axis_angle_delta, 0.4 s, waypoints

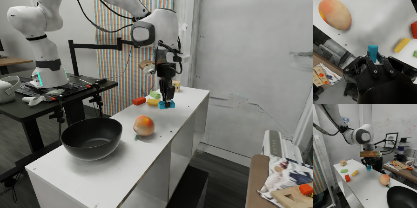R 694 78 65, 3 0 -100, -71 70 -2, 32. Camera 1001 -511 339, -48 79 -39, 86 52 1

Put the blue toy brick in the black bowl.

position: -4.3 -16.8 6.0; rotation: 0.15 0.82 0.56 2.2; gripper: 0.0
